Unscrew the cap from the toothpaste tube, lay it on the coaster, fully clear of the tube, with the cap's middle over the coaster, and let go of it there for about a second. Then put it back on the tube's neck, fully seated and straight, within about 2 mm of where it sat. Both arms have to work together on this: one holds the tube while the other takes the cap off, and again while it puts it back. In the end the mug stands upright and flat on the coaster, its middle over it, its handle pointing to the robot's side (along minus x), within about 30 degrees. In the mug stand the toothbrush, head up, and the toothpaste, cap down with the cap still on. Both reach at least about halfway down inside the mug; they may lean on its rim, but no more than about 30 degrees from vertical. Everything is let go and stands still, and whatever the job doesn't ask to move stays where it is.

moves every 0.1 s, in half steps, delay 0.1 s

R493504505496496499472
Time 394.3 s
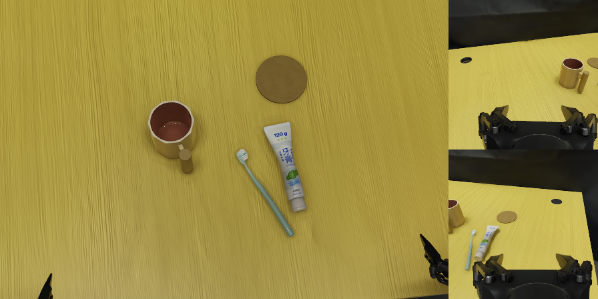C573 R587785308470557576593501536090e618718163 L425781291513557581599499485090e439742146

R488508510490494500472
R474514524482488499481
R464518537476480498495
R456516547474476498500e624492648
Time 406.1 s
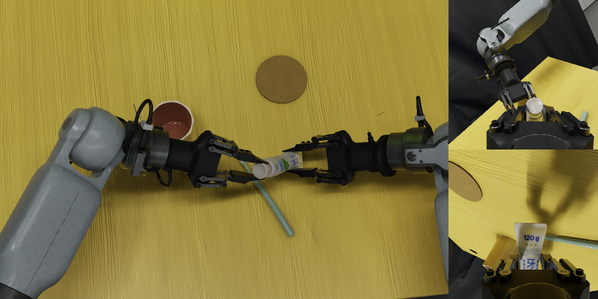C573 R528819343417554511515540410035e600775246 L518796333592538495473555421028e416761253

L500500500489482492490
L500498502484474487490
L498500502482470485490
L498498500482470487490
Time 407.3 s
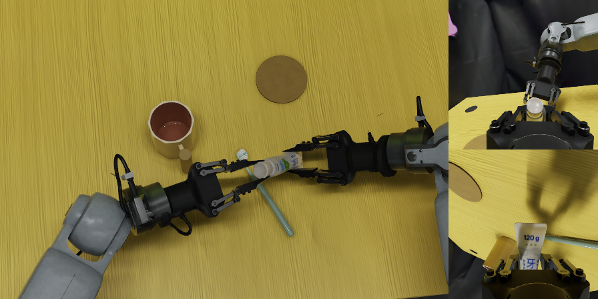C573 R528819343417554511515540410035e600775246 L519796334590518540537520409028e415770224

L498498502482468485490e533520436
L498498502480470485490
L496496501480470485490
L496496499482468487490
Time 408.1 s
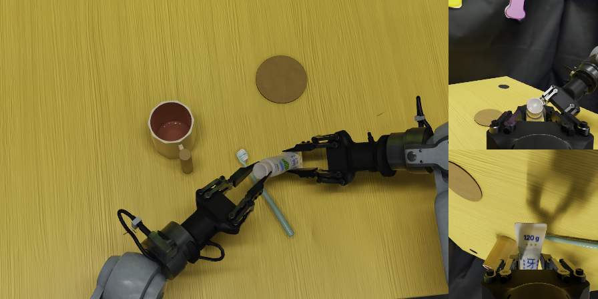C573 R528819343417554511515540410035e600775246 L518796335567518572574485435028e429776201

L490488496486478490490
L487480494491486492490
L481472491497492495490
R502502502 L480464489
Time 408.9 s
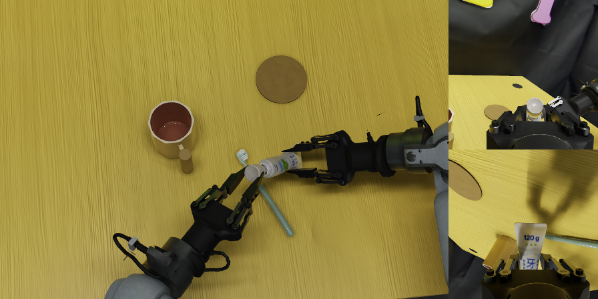C573 R528818343417554510515540410035e599775246 L514789332557520579581473448028e435775192

L496498501
hold
hold
hold
hold
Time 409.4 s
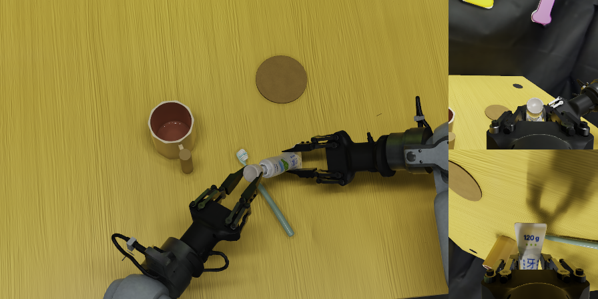C573 R528819343417554510515540410035e599775246 L513789332557520580581473448028e435775193

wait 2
L501500516498500502490
L503502533495500503490
L503502555495500505490
L505506568493500507490
L504506572491500507490
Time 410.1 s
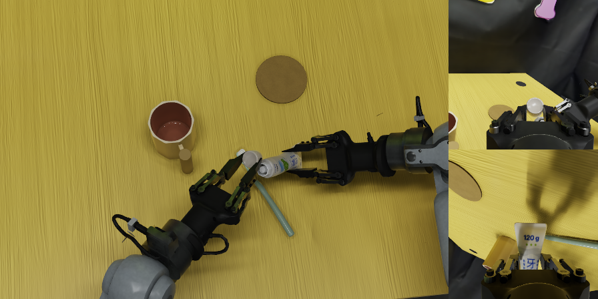C573 R528819343417554510515540410035e599775246 L513790340556525579582474449028e436778201

L509510570491500507490e496508588
L508516572490500509490e489502593
L509520570490502513490
L505512543495502507490
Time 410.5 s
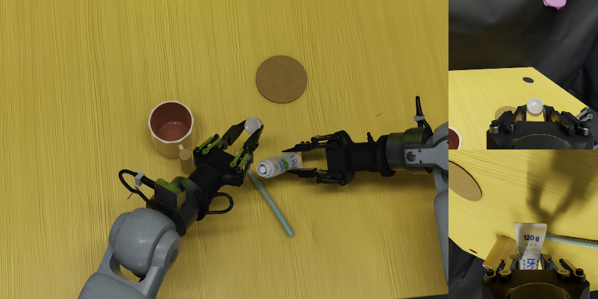C573 R528819343417554510515540410035e599775246 L514792354555534576584476451028e436779218

L515522535496504510490
L520548540491508517490e479484580
L524548553491510519490e475476599
L516554551490510523490
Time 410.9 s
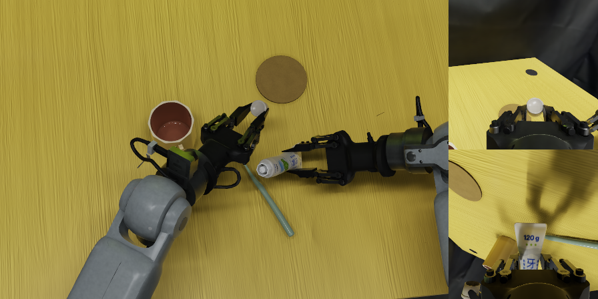C573 R528819343417554510515540410035e599775246 L517797363554542573584481449028e436778232

L519560546490510523490
L525556545490512521490
L518538527494508513490e487470565
L515538529494508513490e485464568
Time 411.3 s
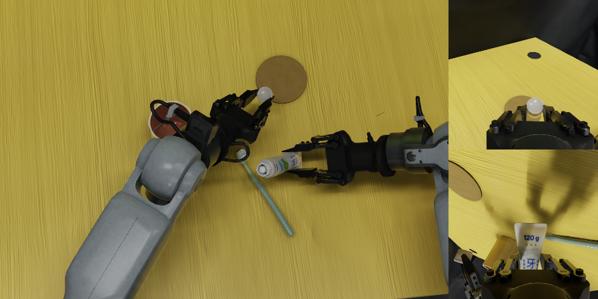C573 R528819343417554510515540410035e599775246 L520807373552554566582489444028e436773249

L514554537491512519490
L519558546490514521490
L514538529494508513490
L510542526492508513490e510460560
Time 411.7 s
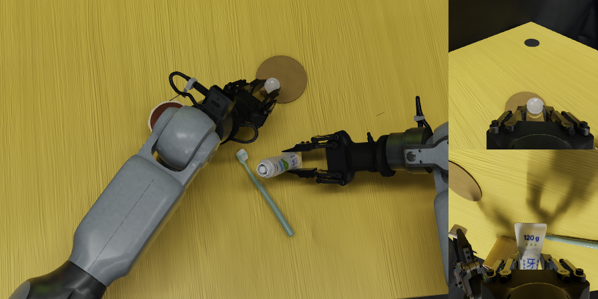C573 R528819343417554510515540410035e599775246 L524816380550563559578496438028e437765264

L515550529491510515490e517450572
L512542536495510515490
L510540524494508511490
L504538515495504507490
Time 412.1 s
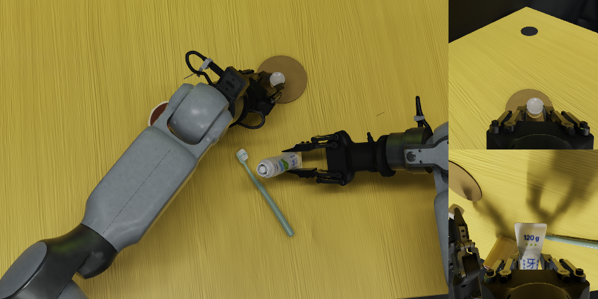C573 R528819343417554510515540410035e599775246 L526824386548570553574499433028e440758275

L502530511497502506490e512476526
L503528505e506476523
L501520506501504504490
L503518505
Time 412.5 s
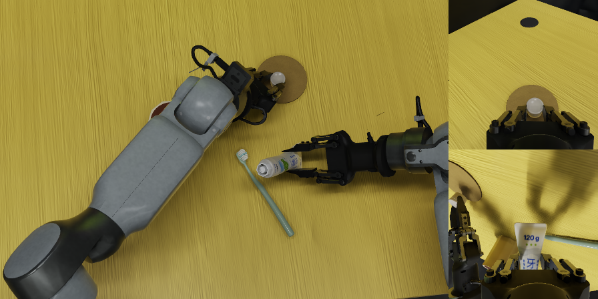C573 R528819343417554510515540410035e599775246 L527829388547573550573500432028e443754280

L504516503498502502490
L506514503
L504512503e504486515
L502514498e500484512
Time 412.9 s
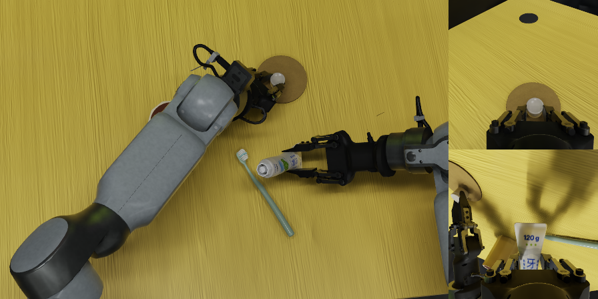C573 R528819343417554510515540410035e599775246 L528832388547573549573499431028e445753282

L498512500
L494508501502500502523
L498502502502500502523
L500502500500500502520
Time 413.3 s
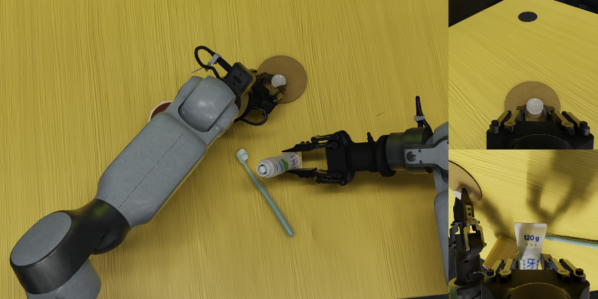C573 R528819343417554510515540410035e599775246 L527833389546573550573500431044e445751283

L500502500500500502506
hold
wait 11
L502502500
L502504500
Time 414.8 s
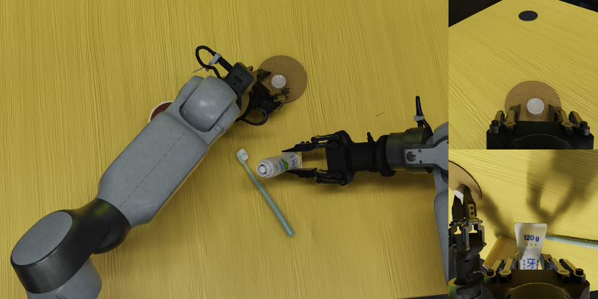C573 R528819343417554510515540410035e599775246 L527834389546574549573501431049e445751283

L502506500
L502506500
L502504500500500500460e499490508
L502502498500500500460e497490508
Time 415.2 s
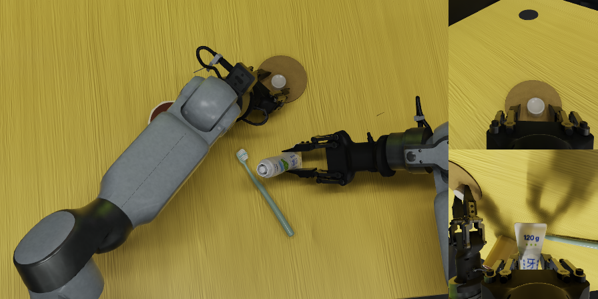C573 R528819343417554510515540410035e599775246 L528835389546574549573501432044e446751284

L498500502500502500462
L498500500500500500473
L498500502500500500473
L500500500500500498473
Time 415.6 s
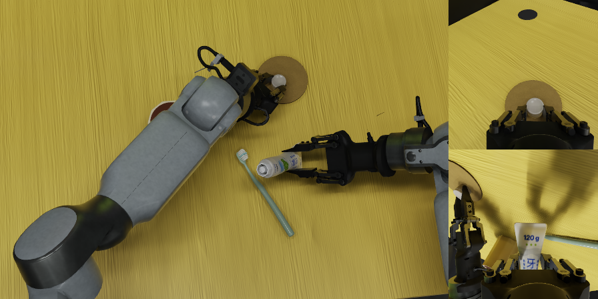C573 R528819343417554510515540410035e599775246 L528835389546574549573501431028e446749285

L498492498
L497482493
L493468470507504493490
L488456447514506488490
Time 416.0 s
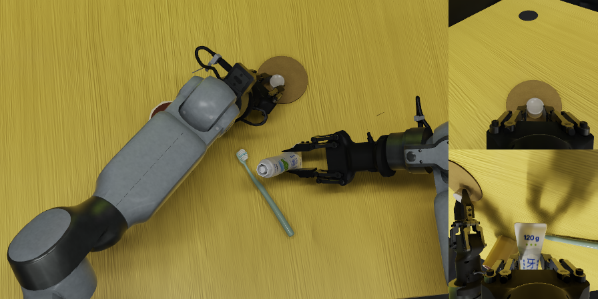C573 R528819343417554510515540410035e599775246 L527832388547573550572501431028e442750283

L483470430514506486490
L496472428515508482490e416512446
L494476426517508483490e424508443
L492488448511506492490
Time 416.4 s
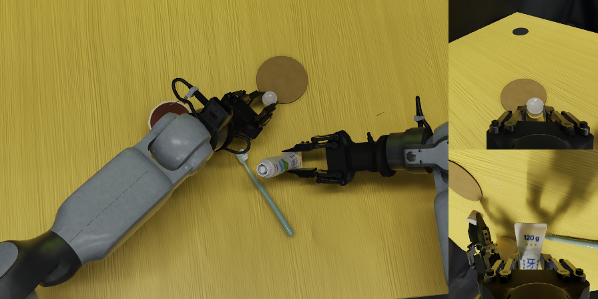C573 R528819343417554510515540410035e599775246 L522826376555562556570502429028e425753272

L497490445510506491490
L494478440514508486490
L478488427514506486490
L488492447510504489490
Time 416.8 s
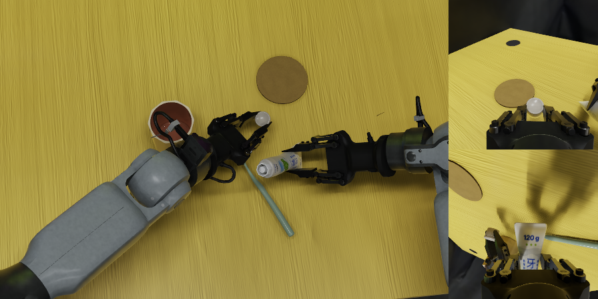C573 R528819343417554510515540410035e599775246 L519823365562551559567504426028e414754262

L496486449508502489490
L491474442510500486490
L481478430509498485490e462510425
L491484454506500491490e480510448
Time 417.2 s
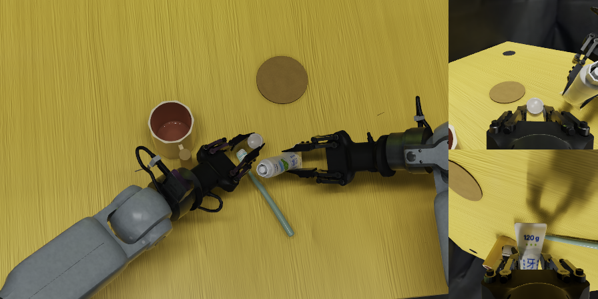C573 R528819343417554510515540410035e599775246 L516820353566541562567503426028e406755251

L494466448501490484490
L487442429500480474490
L488440403497478471490
L491436405495478471490
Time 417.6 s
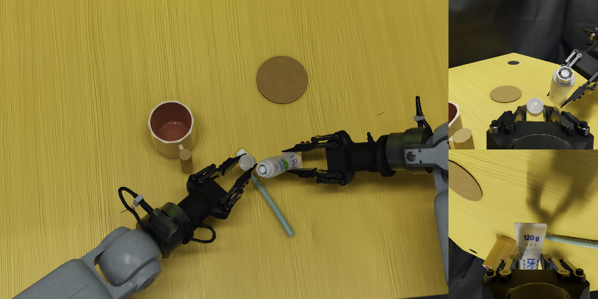C573 R528819343417554510515540410035e599775246 L512812341564532570575495434028e400755237

L492432414495478469490
L491438417497480471490e484492414
L496458440497488479490e492496436
L498474465498492488490
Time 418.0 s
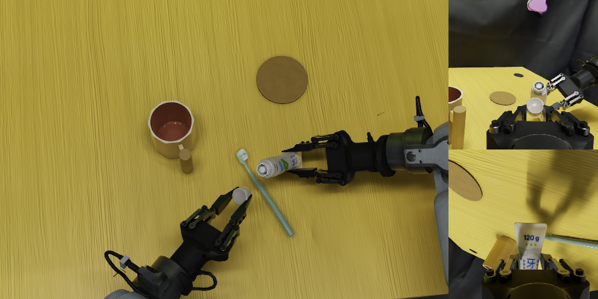C573 R528819343417554510515540410035e599775246 L510800322558521578581476446028e395753221

L496486489499494494490
L501494494
hold
hold
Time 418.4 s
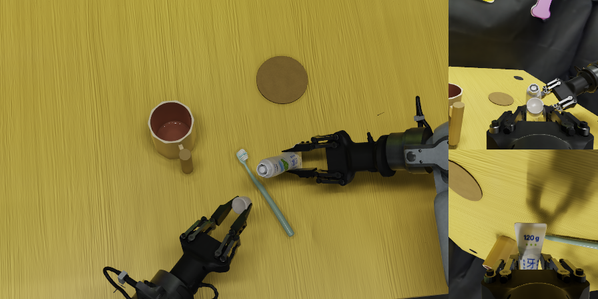C573 R528819343417554510515540410035e599775246 L509798321557520580581474448028e394753218

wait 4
L503494509
L505490517
L515476535
L522464548
L524466551
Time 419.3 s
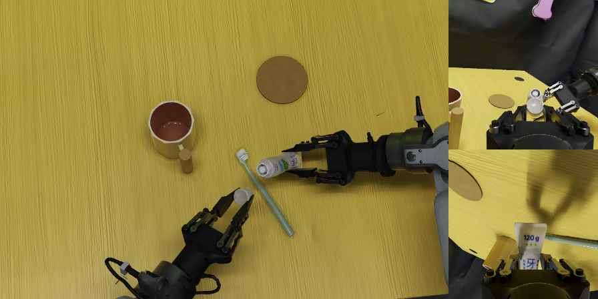C573 R528819343417554510515540410035e599775246 L510796326557521580582473449028e396754220

L523476542504500499490
L514492525
L512508516
L512516514
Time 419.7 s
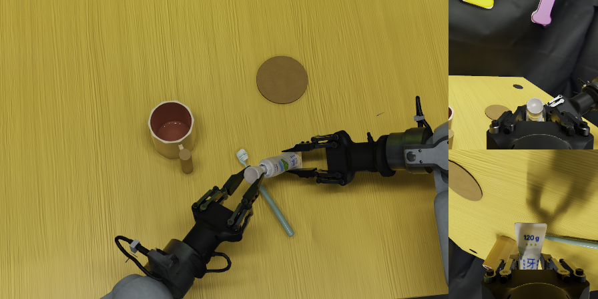C573 R528819343417554510515540410035e599775246 L514792333557518580582474449028e399757225

L511512510
L511514506
L513514504500504502490
L512512504
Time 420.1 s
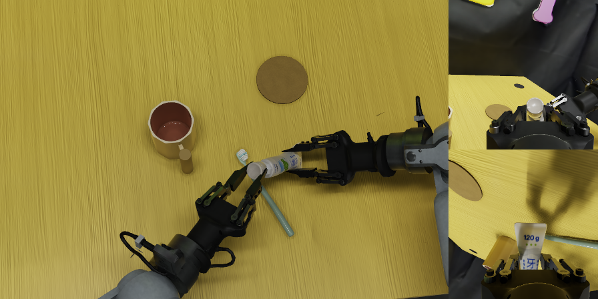C573 R528819343417554511515540410035e599775246 L516794335557519580582474448028e401759226

L507512505505508505490e508506499
L507512505509514508490e504502503
L505510505513520508490
L503506505516524513490
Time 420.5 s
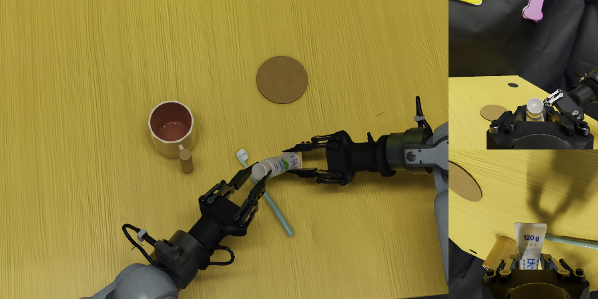C573 R528819343417554511515540410035e599775246 L518796335563517576578479441028e401759227

L502504502518526515490
L502504502518528515490
L502504502518528515490
L500504502518530515490
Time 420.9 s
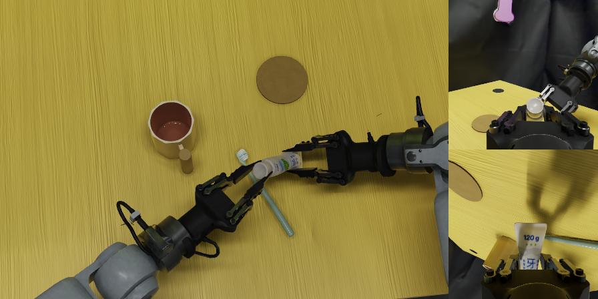C573 R528819343417554511515540410035e599775246 L518796335575515565566495425028e399755232

L500504500520530515490
L500504502520530515490
L500504500518530515490
L500504500520530515490e506494527
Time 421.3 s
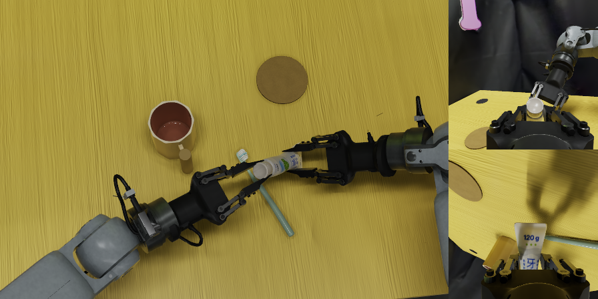C573 R528819343417554510515540410035e599775246 L519796334587516546544515412028e397752239

L500504502520530515490e508498528
L500502502518530515490
L500502502518530515490
L502502502520530515490
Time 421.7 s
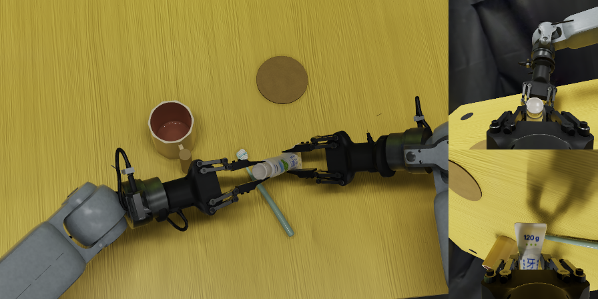C573 R528819343417554510515540410035e599775246 L519796333593520530524530408028e398750245

L502504502520530515490
L500502500520530515490
L500502500520530515490
L500502500518530515490
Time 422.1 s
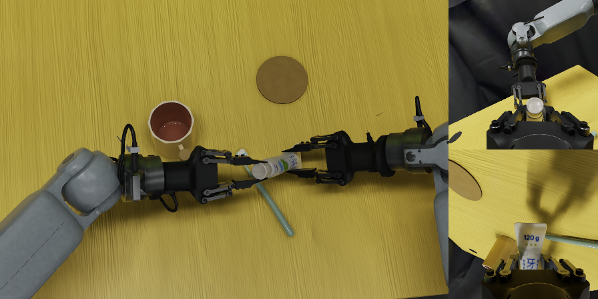C573 R528819343417554510515540410035e599775246 L519796333595528511496546412028e401747254

L500504500518530515490
L500504500520530515490e524498536
L500504500518530515490e527500535
L500502500518528513490
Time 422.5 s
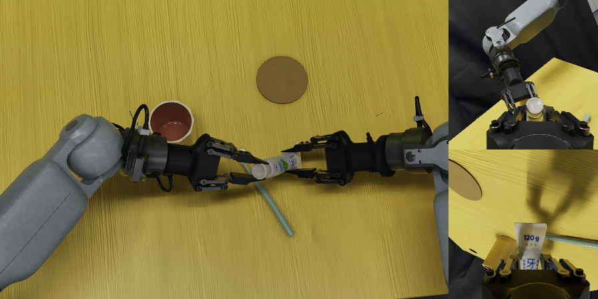C573 R528819343417554510515540410035e599775246 L519797333593536496475555420028e404746261

L500502500513520510490
L500502498507512507490
L502502498503506505523
L502502498502504502523
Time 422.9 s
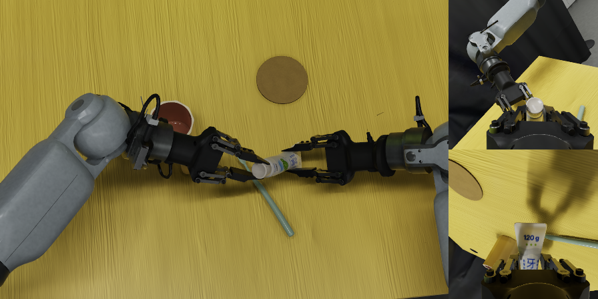C573 R528818343417554511515540410035e599775246 L518797333590542488463559429028e407745266

L502502498500502500520
L500504498500500500506
L500504498
hold
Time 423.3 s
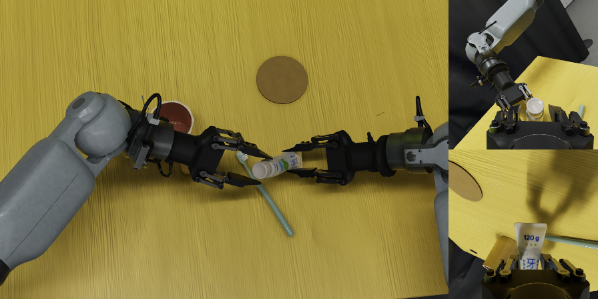C573 R528819343417554511515540410035e599775246 L518797333590543488462560429049e407744266

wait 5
L492492499498496500500
L485484495496492499500
L468474495491484503500
L461466493489478504500
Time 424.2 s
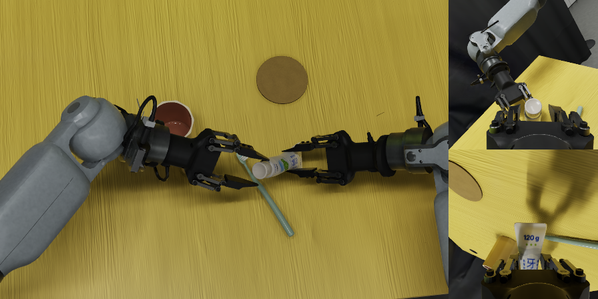C573 R528819343417554511515540410035e599775246 L516796332590543491465557426049e404743264

L462478496484478510500
Re486506500 L468494499479478515500
R504496503502500498490e488506498 L473502502479478517500e485494483
R507488509509502497490 L471504503479478519500e488496486
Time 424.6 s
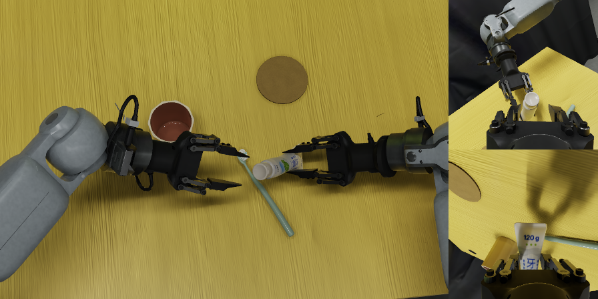C573 R528819343417555510515540410035e599776246 L509793332586550500475544414049e397740258

R516478513518502491490 L473506504479476517500
R524470514523500485490 L471506505481474517500
R528462517527500482490 L471506505481474517500
R529460521527500482490 L473504506481474515500
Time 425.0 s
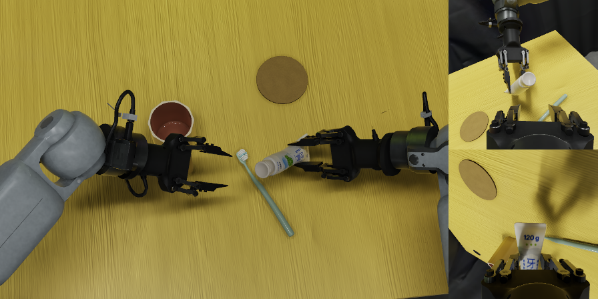C573 R531814346421559518518550415035e601775243 L502796333578563507488526404049e395738256

R530460517527500482490e541484484 L473506506481472515500
R531460519528500480490e547480487 L473506506483470515500
R532466513524498476490 L473504506484470514500
R530464517524498478490 L473504506484470514500
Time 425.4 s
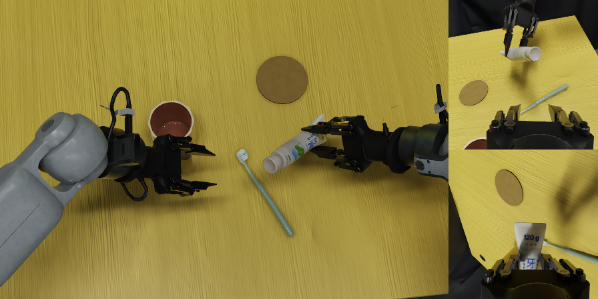C573 R537806350429564530525563426035e607773240 L497799334567573513507511401049e393737255

R527460519526498478490 L470506509486468514500
R529460519526498478490e539478496 L472506508488468512500
R527458519524498478490e545472499 L475506506488468512500
R532462515522498475490 L481506503488466510500
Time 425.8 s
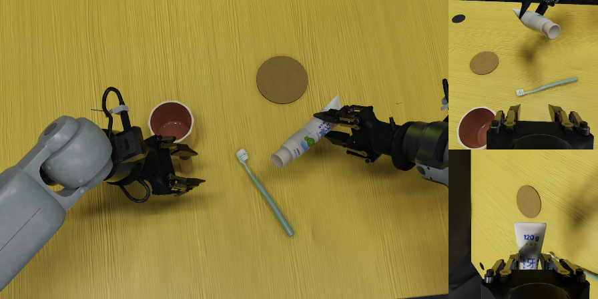C573 R542797354439567542536570439035e612770239 L491801335556580519531501405049e392734255

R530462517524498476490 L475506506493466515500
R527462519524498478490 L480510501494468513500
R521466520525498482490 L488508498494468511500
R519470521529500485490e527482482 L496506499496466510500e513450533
